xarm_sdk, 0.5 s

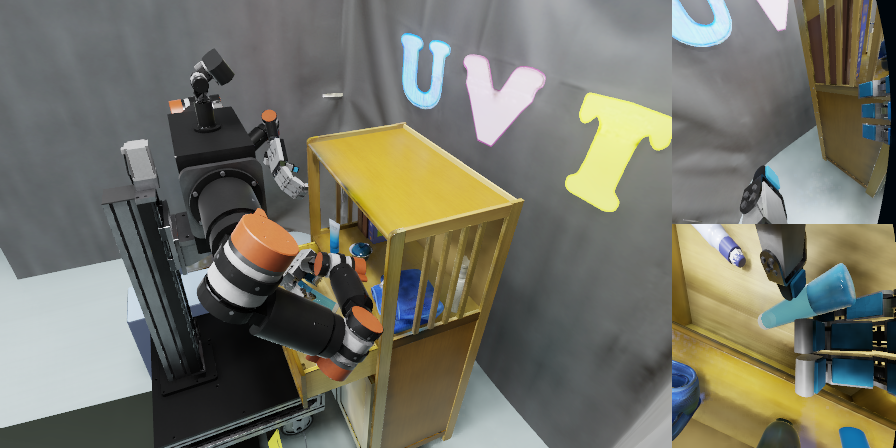R 229 -122 113, 53 -41 -74, -37 -90 23, 0, tips -97 -75 129, -102 -115 137, -48 -82 81, -24 -99 78. L 380 477 257, 93 0 -38, 0 -100 0, 144, tips -105 36 147, -157 205 127, -127 221 126, -94 234 127. Camera -69 -1056 1076, 31 76 -56, 93 -38 0
right.set_servo_cartesian([228.6, -122.2, 113.4, 162.5, -38.8, -11.2])
right.set_gripper_position(0)
right.move_thumb(-96.9, -75.0, 128.6)
right.move_index(-101.8, -115.1, 137.3)
right.move_middle(-47.8, -82.5, 81.0)
right.move_ring(-24.2, -98.6, 77.7)
left.set_servo_cartesian([379.9, 476.8, 257.2, -179.2, -67.7, -1.0])
left.set_gripper_position(845)
left.move_thumb(-104.5, 35.5, 147.1)
left.move_index(-157.0, 204.7, 127.0)
left.move_middle(-126.8, 221.5, 126.2)
left.move_ring(-94.2, 233.8, 127.3)

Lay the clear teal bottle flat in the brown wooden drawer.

right.set_servo_cartesian([227.8, -122.9, 97.9, 162.4, -38.6, -11.1])
right.move_thumb(-96.9, -74.5, 129.0)
right.move_index(-101.7, -114.8, 137.2)
right.move_middle(-47.7, -82.4, 80.7)
right.move_ring(-24.1, -98.4, 77.3)
left.set_gripper_position(847)
left.move_thumb(-104.5, 35.4, 147.1)
left.move_ring(-94.7, 234.6, 126.8)
